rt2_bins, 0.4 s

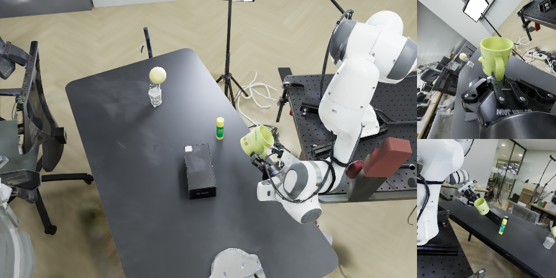R 393 185 136, 30 -89 -35, -70 4 -71, 18. Camera 621 921 1206, -5 -61 -79, -100 7 0

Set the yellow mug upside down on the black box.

0 162 124 156 152 32 97 255
